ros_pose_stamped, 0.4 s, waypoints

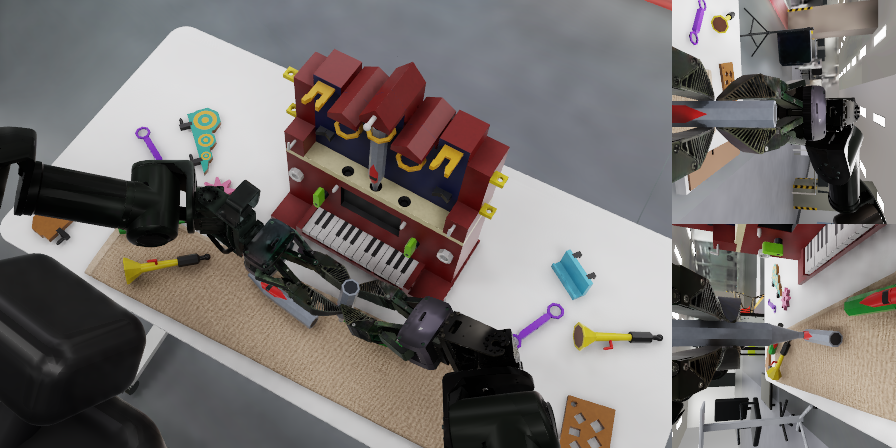R 392 -122 198, 7 91 -42, -100 7 0, 24. L 393 -112 177, -8 -99 -10, -100 8 0, 24. Camera 5 -327 1204, 42 25 -87, 51 -86 0
right_pose: {position: {x: 0.3924, y: -0.1220, z: 0.1978}, orientation: {x: -0.574, y: 0.617, z: 0.366, w: 0.396}}
right_gripper: {position: 0.0238}
left_pose: {position: {x: 0.3932, y: -0.1120, z: 0.1769}, orientation: {x: 0.502, y: -0.544, z: 0.456, w: 0.494}}
left_gripper: {position: 0.0237}

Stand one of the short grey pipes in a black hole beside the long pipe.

right_pose: {position: {x: 0.3920, y: -0.1217, z: 0.1980}, orientation: {x: -0.573, y: 0.617, z: 0.363, w: 0.400}}
right_gripper: {position: 0.0355}
left_pose: {position: {x: 0.3928, y: -0.1111, z: 0.1756}, orientation: {x: 0.502, y: -0.546, z: 0.455, w: 0.493}}
left_gripper: {position: 0.0125}
